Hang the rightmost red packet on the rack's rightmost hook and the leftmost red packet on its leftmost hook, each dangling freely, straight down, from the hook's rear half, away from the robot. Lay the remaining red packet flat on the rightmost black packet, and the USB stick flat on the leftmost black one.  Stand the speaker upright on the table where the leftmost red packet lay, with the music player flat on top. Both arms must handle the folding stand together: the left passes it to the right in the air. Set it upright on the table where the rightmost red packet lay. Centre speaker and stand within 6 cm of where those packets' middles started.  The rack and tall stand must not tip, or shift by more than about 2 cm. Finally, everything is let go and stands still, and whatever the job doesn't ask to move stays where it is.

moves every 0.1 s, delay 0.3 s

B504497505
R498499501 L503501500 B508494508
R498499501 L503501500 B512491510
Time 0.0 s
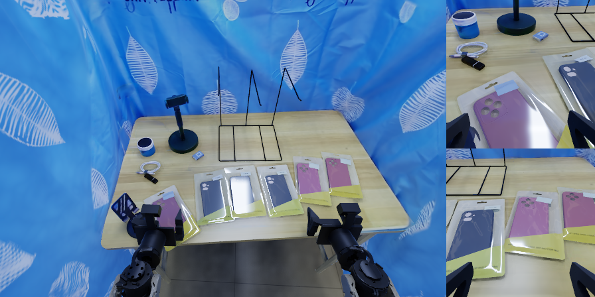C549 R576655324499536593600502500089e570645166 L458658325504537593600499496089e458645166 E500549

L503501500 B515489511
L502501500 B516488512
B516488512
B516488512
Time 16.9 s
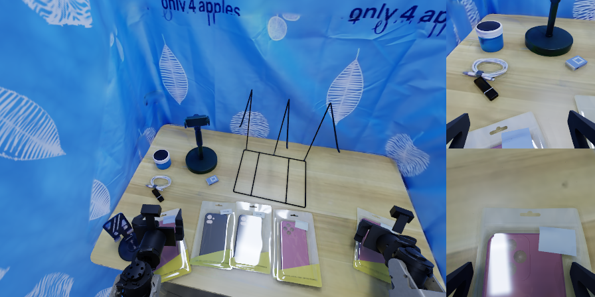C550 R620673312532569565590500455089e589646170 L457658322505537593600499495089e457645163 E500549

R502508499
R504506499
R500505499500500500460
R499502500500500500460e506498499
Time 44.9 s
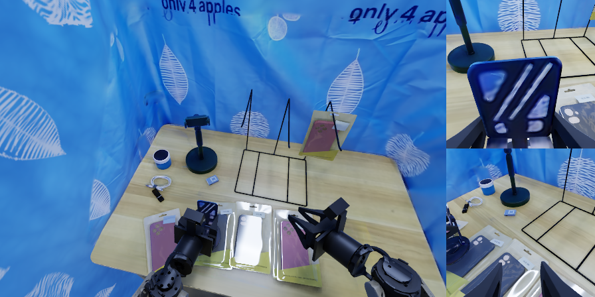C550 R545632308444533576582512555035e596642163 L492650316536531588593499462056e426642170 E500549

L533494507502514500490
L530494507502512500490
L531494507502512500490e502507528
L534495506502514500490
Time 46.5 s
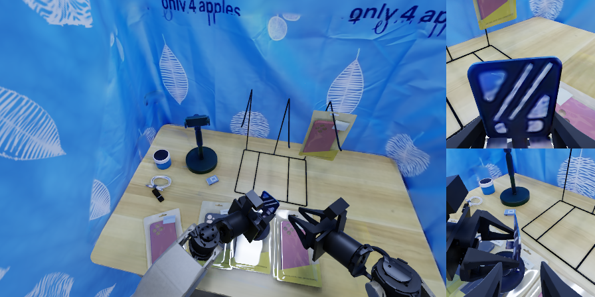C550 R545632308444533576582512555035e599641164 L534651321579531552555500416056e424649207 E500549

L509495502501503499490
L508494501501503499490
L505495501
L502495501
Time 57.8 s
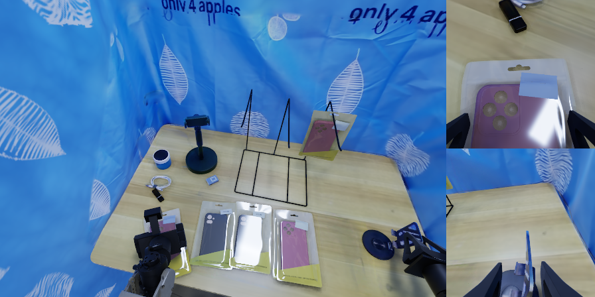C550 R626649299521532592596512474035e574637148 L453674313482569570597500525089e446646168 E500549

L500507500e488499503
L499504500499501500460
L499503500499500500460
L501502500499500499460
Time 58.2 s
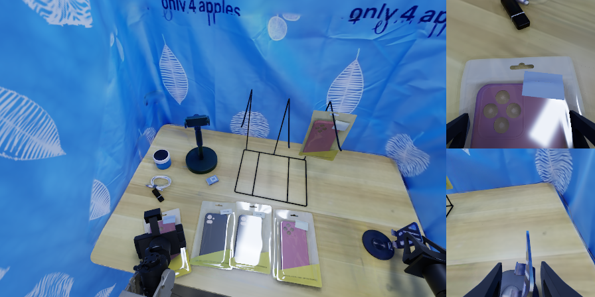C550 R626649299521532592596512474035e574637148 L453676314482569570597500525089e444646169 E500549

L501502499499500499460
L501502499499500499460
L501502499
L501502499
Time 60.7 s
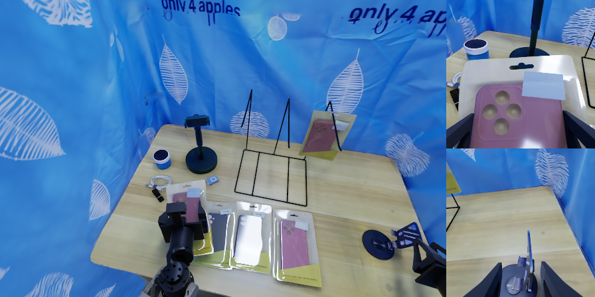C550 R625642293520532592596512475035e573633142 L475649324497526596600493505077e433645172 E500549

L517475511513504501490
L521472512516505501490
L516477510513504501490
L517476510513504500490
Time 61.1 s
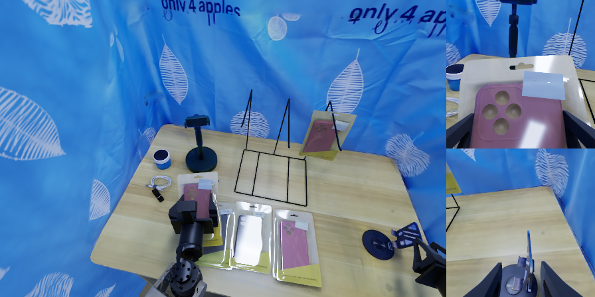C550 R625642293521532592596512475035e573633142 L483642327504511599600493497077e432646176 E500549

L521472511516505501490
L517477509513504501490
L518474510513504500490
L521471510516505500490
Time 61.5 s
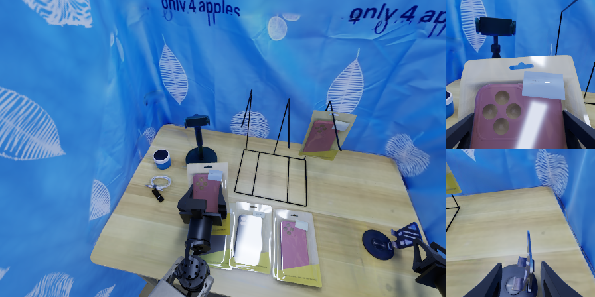C550 R625642293521532592596512475035e573633142 L490635331510494599599495489077e432648182 E500549

L517477509513504501490
L517475510513504501490e509506519
L522471511516505500490e513507523
L518476509513504499490
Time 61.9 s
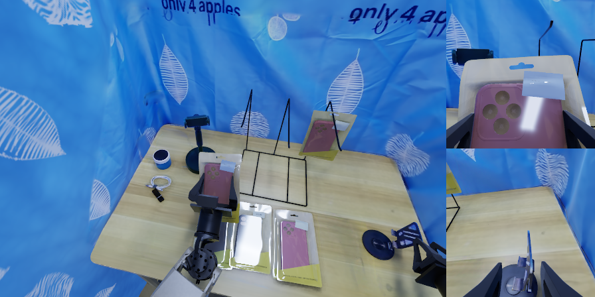C550 R625642293521532592596512475035e573633142 L498628334517477596598498482077e433650189 E500549

L514479514511502499490
L511482516511501499490
L510486516510501499490
L507486514509501499490
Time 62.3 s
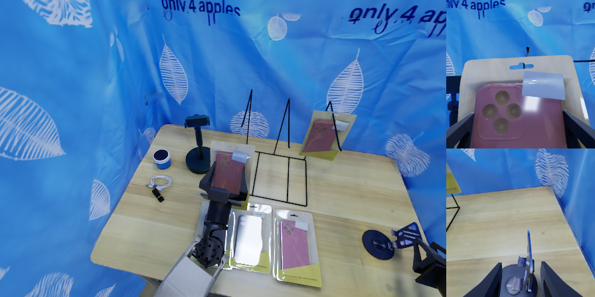C550 R625642293521532592596512475035e573633142 L506620338523462590597501476077e437652197 E500549

L505489511507501499490
L504491510505500499490
L504492507505500499490
L504492505505500500490
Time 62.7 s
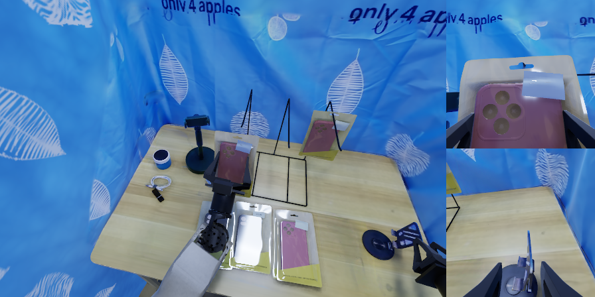C550 R625642293521532592596512475035e573633142 L508618345523453585597503475077e440653205 E500549

L503492505504500500490
L502492504503500499490
L502492503503500499490
L502493503504500500490
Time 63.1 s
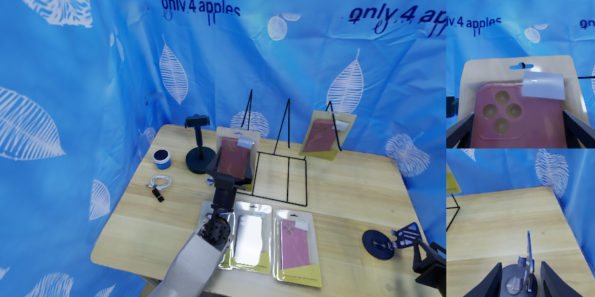C550 R625642293521532592596512475035e573633142 L509617348523450584597503475077e442653209 E500549

L502493503504500500490
L502493501
L502493499
L501493497
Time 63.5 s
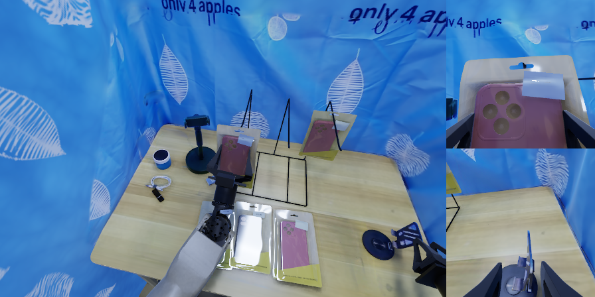C550 R625642293521532592596512475035e573633142 L509617350523449583597503475077e443654211 E500549

L501493497
L501494498
L501493498
L501495498
L500496499
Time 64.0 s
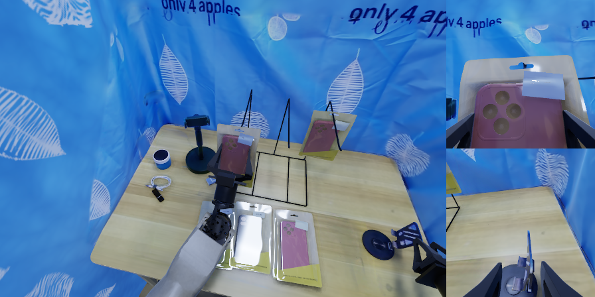C550 R625642293521532592596512475035e573633142 L510617351523448583597503476077e443654211 E500549

hold
hold
hold
hold
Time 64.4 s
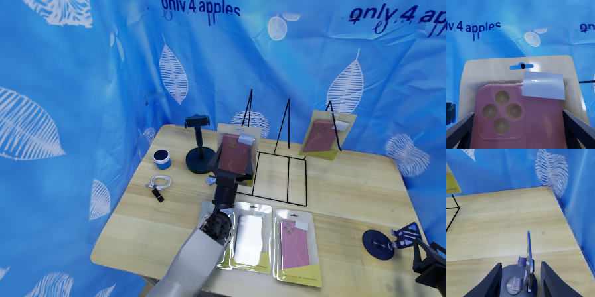C550 R625642293521532592596512475035e573633142 L510616350523447582597504475077e444654212 E500549

L501500502499501499490
L503500505
L503500507
L503500507
L502502507500500500490
L502503506501500500490
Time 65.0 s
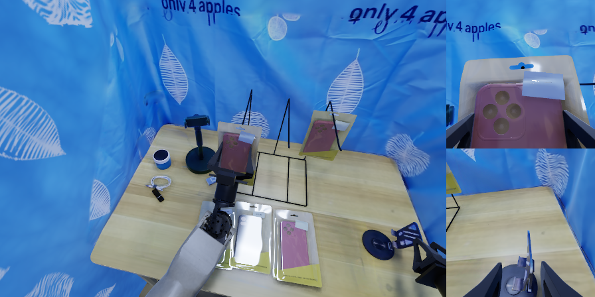C550 R625642293521532592596512475035e573633142 L510615351523447581597503475077e444654212 E500549

L503503506
L503503507
L502501504
hold
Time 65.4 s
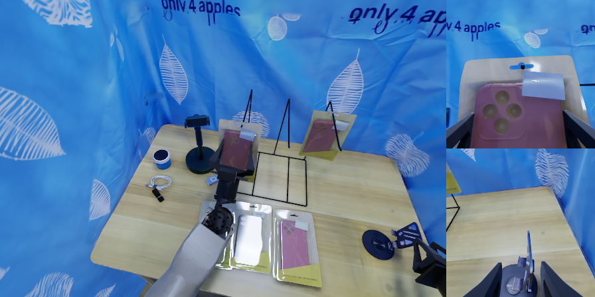C550 R625642293521532592596512475035e573633142 L511615354523446581597503475077e445654215 E500549

hold
L500502500
L500502500
hold
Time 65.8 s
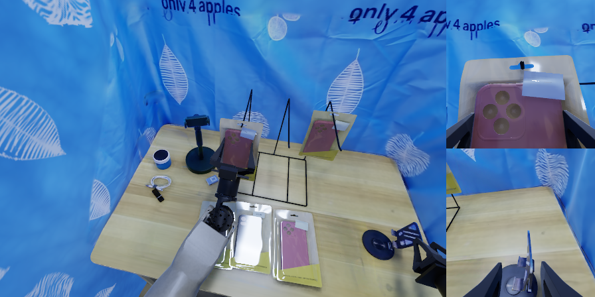C550 R625642293521532592596512475035e573633142 L512616355523446581597503475077e446654216 E500549

hold
hold
L501502502501500499490
L501503503
L502502505
L502500504
L501499503
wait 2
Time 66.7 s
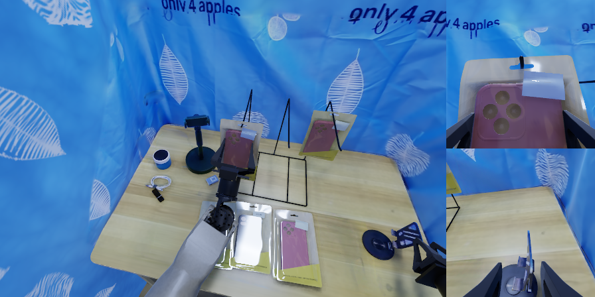C550 R625642293521532592596512475035e573633142 L512617356522445581597502475077e447654217 E500549

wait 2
L503500510503500500490
L505502519504500499490
L507501528503500499490
L508500531502500500490
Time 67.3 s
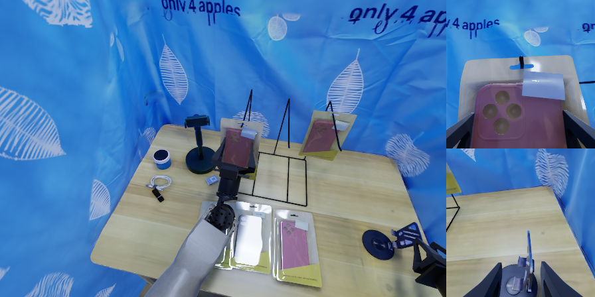C550 R625642293521532592596512475035e573633142 L512617357522444580597502475077e448654219 E500549

L508500531503500500490
L508500531
L509500532502500499490
L509499531503500499490
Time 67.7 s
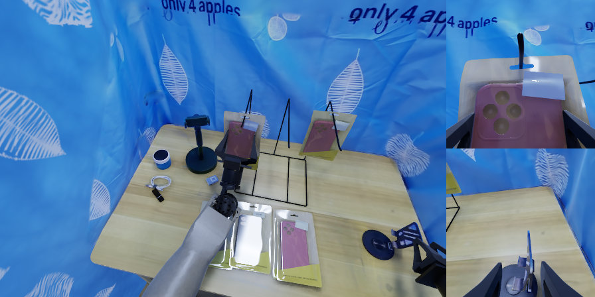C550 R625642293521532592596512475035e573633142 L515618367522441577597503475077e453653228 E500549

L506499519
L505499516
L504499516501500499490
L505502518
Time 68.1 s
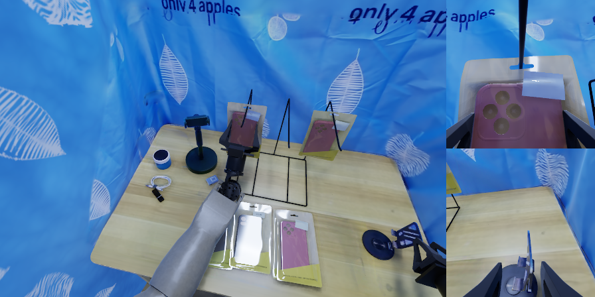C550 R625642293521532592596512475035e573633142 L518618378521438575597503475077e458650239 E500549

L504498514501500500490
L503499511
L501501509
L502501509501500500490
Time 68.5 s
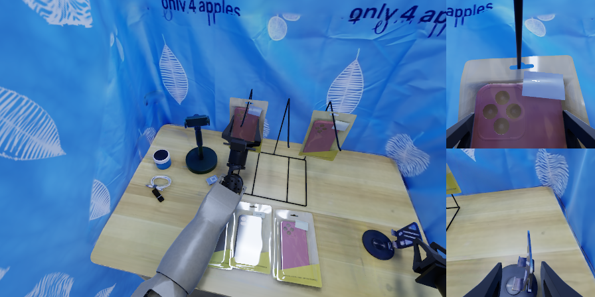C550 R625642293521532592596512475035e573633142 L520618384521437574597502475077e462648245 E500549

L502499508
L502499508
L502499507
L502500506
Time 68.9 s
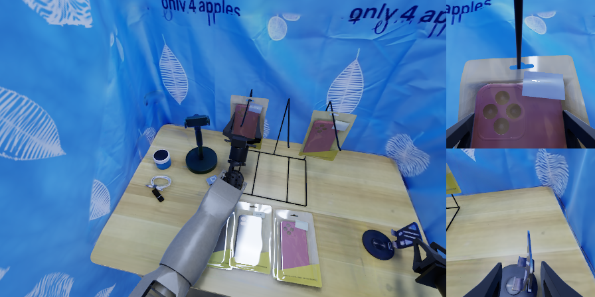C550 R625642293521532592596512475035e573633142 L520619388521436574597503475077e463647249 E500549

L501499504501500499514
L500499502501500499514
L500500501500500500513
hold
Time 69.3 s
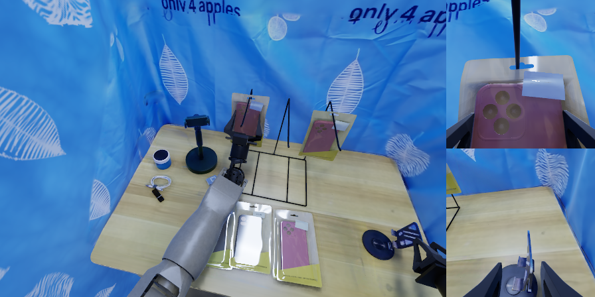C550 R625642293521532592596512475035e573633142 L521619390521435573597503475077e465646251 E500549

hold
hold
hold
hold
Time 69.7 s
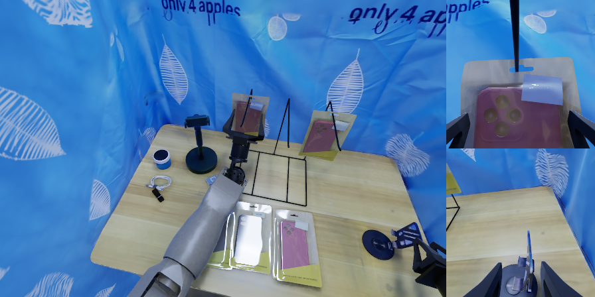C550 R625642293521532592596512475035e573633142 L522618390521435573597503475089e465645252 E500549

hold
hold
hold
L496501486
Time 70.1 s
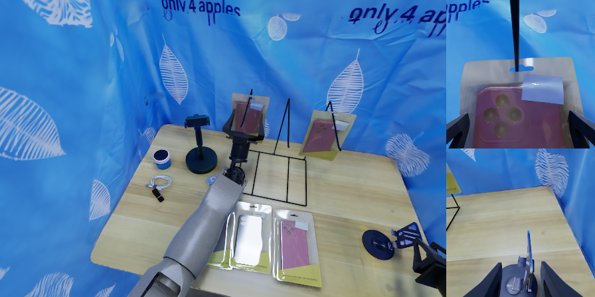C550 R625642293521532592596512475035e573633142 L522618390521435573597503475089e465646251 E500549

L493502473
L492505463497500500500
L489515462493499502500
L489514465493499502500
L490511466491500502500
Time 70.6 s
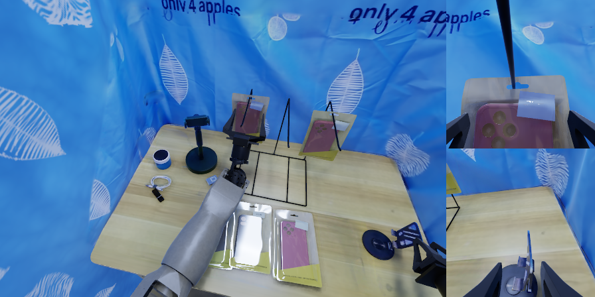C550 R625642293521532592596512475035e573633142 L521615384521434572597502474089e463648247 E500549

L490511465488500503500
L489508468489499503500
L484514471487498502500
L479518473485496501500
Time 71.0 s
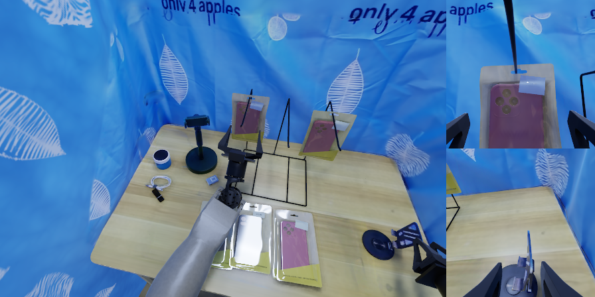C550 R625642293521532592596512475035e573633142 L518620371522445580597502475089e456652231 E500549

L481514479489496501500
L478516485490496500495
L472520489488494499495
L474514491491494499500e499501477
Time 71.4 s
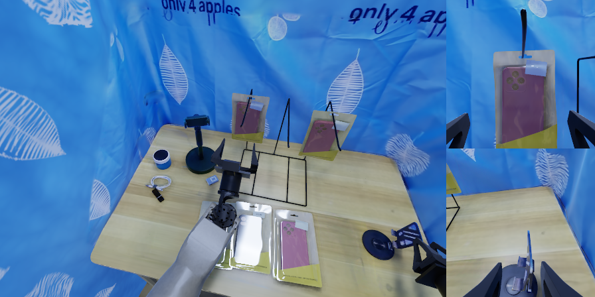C550 R625642293521532592596512475035e573633142 L512624361521461590597500477089e449654217 E500549

L476517491490495500500e501500478
L474521492487494499500
L477517492490494499500
L475516492490494499493
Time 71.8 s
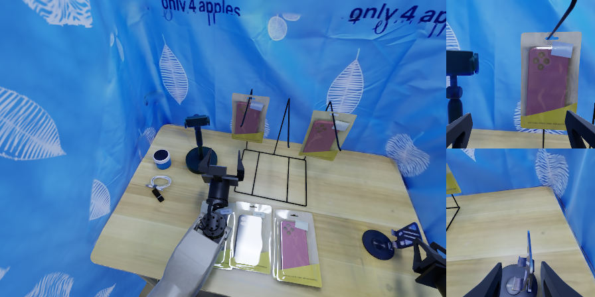C550 R625642293521532592596512475035e573633142 L501630358514474596599497485084e446654208 E500549

L472519492488493499493
L474515493490494499500
L476516492490494499500
L472518492488493499500
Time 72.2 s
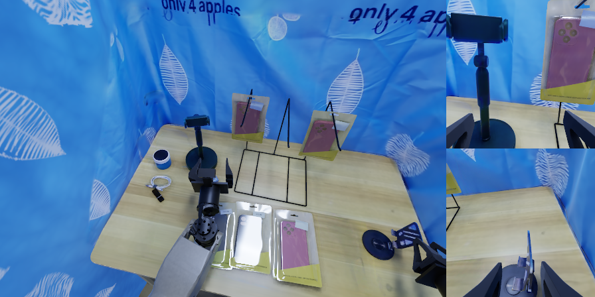C550 R625642293521532592596512475035e573633142 L491638355506490599600495493079e445654202 E500549

L476516493490494499500
L475516493490494499492
L473518492489493498492
L478516492490494498500
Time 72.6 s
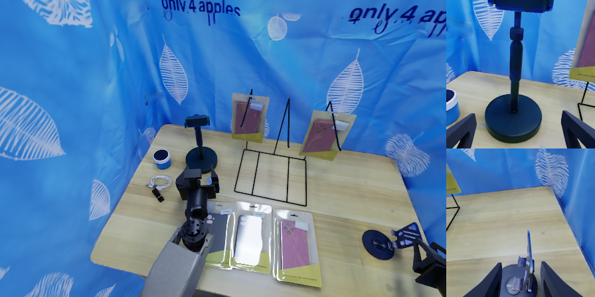C550 R625642293521532592596512475035e573633142 L480645353497506600600494503077e445653197 E500549

L476516492490494499487
L473518492488494499487
L476515493490494499494
L475515493490494499500e511501497
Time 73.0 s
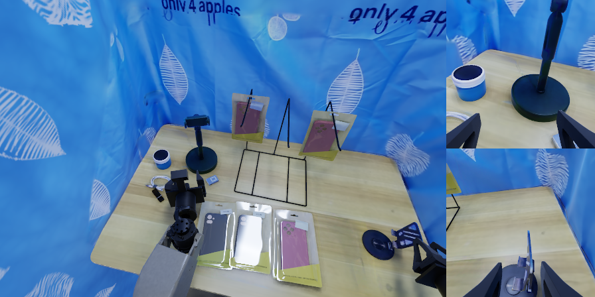C550 R625642293521532592596512475035e573633142 L470652350489521597599493513066e446653194 E500549

L473518493489493498500
L480516493490494498500
L480514494491494499500
L480514494491495499500
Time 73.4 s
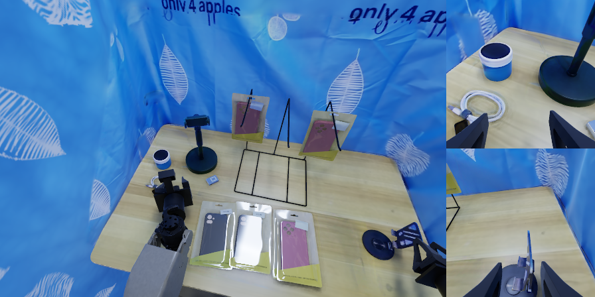C550 R625642293521532592596512475035e573633142 L459658348481536591597495522055e448653193 E500549

L481512495492495499500
L484510496494496500500
L492506498497498500500
L493504499497498499500
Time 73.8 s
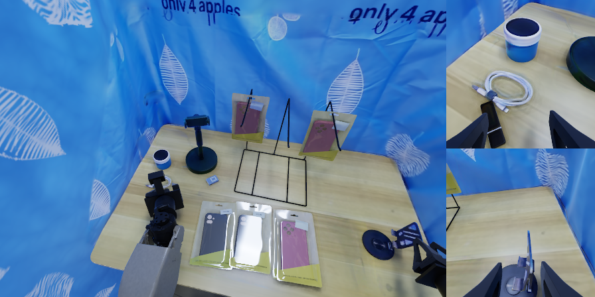C550 R625642293521532592596512475035e573633142 L450664345475549584595497530055e451654193 E500549

L492504499497497499500
L491504499497497500500
L494504500497498500500e494500504
L494504499497498500500e492500503
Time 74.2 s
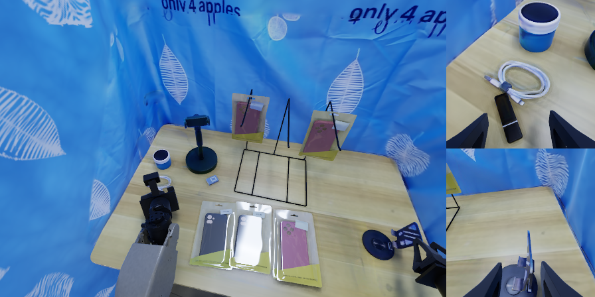C550 R625642293521532592596512475035e573633142 L446667344472554580594499534055e452654193 E500549

L492502500
L492503500498499501500
L495503500
L497500500
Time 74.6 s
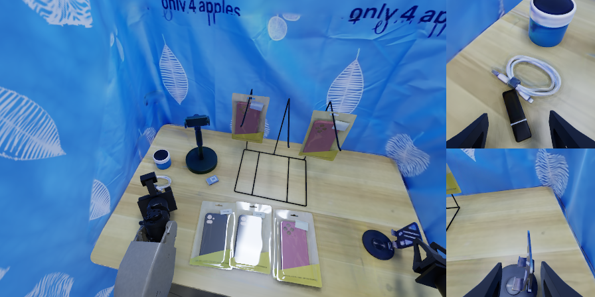C550 R625642293521532592596512475035e573633142 L444669343471557577593498537055e452654195 E500549

L498498501
L499499500
hold
hold
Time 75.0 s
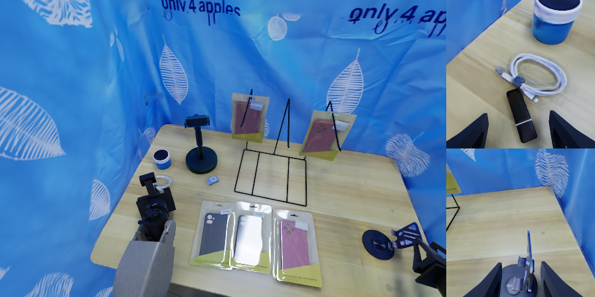C550 R625642293521532592596512475035e573633142 L443670343470559575593500537055e451654195 E500549

L497506503499499499500
L495511505497499499500
L495511505
L498508503
L499509502
L500509501499500499500e491499501
L500506501e490499501
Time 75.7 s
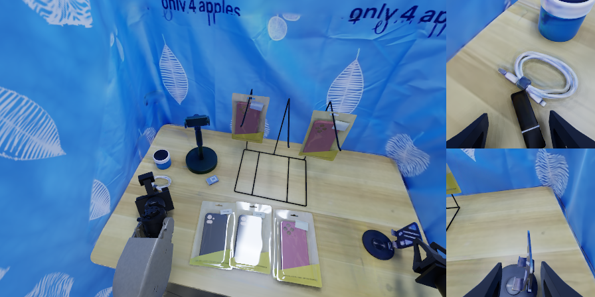C550 R625642293521532592596512475035e573633142 L441673344470561573593500538055e451654197 E500549

L498504501
L498505501
L500508501
L500507500
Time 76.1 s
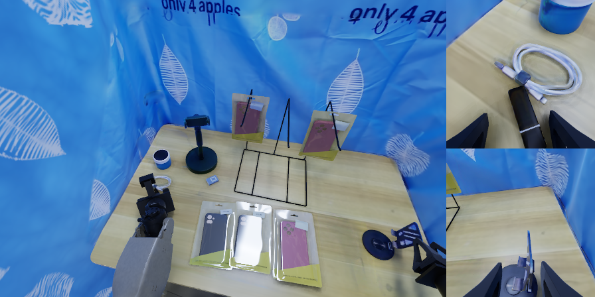C550 R625642293521532592596512475035e573633142 L441676345471562573593499538055e449654198 E500549

L500506499499501500460
L500506498499501500460
L501505499499501500460
L503505499499501500479
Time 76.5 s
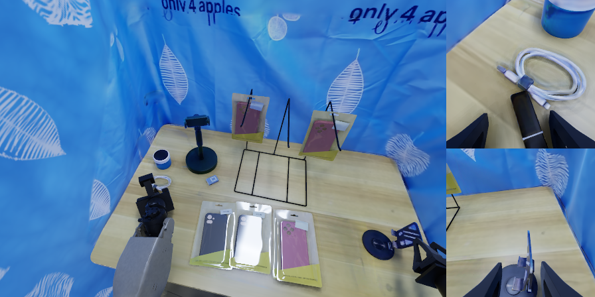C550 R625642293521532592596512475035e573633142 L440676346469561573592499539048e449654198 E500549

L503504499499501499484
L503504499499501499484
L503504499500501499484
L502503499
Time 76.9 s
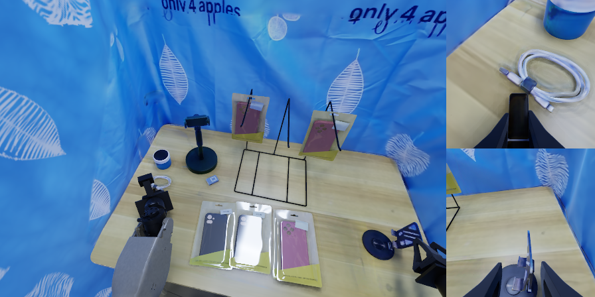C550 R625642293521532592596512475035e573633142 L439676346469560573592500539018e448654198 E500549

L502503499
L502503498
L501503498
L501503499
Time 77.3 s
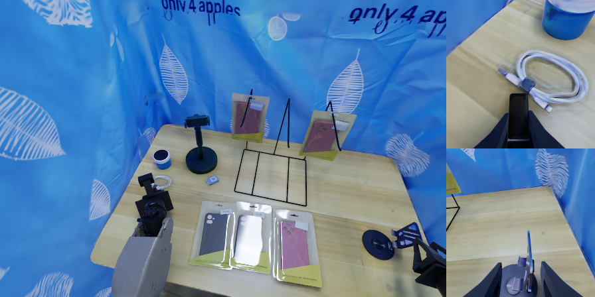C550 R625642293521532592596512475035e573633142 L439676346470560574592500538017e448654198 E500549

L501503499
L501503499
L501502499
L501503499
L501503499
L501502499
L501502499
L501503499
L502489498501500501490
L503474497503501502490
L509474485504504502490
L510477477504505502490
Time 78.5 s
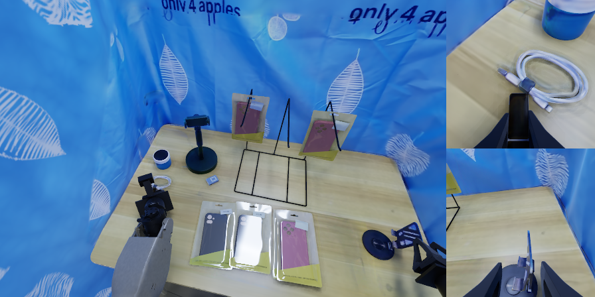C550 R625642293521532592596512475035e573633142 L440676346470560574592499538017e448654197 E500549

L510485471502506503490
L512490470502506502490
L513491469502507502490
L512491469502507503490e476487469
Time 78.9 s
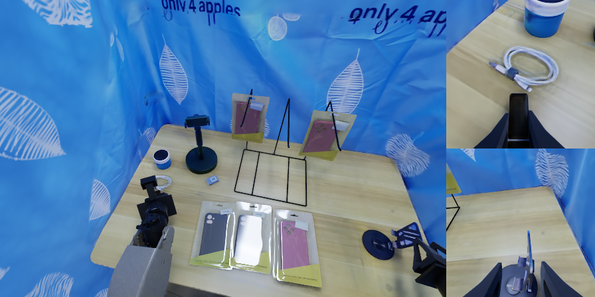C550 R625642293521532592596512475035e573633142 L446671339476559577595498531017e445652190 E500549

L506491480502504503490e479490481
L506491482502504502490
L513489480502506502490
L518487476503508502490
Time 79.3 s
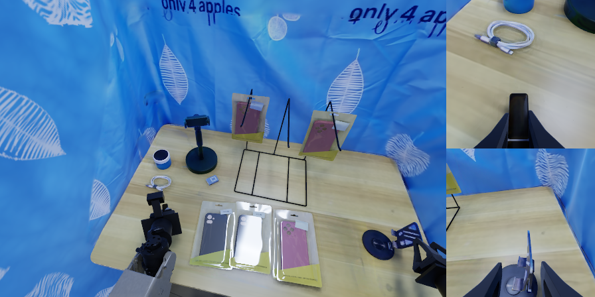C550 R625642293521532592596512475035e573633142 L454671326485559579598499519017e439648178 E500549

L511492482502505502490
L511491488502505502490
L520489491502508502490
L528487490503510502490
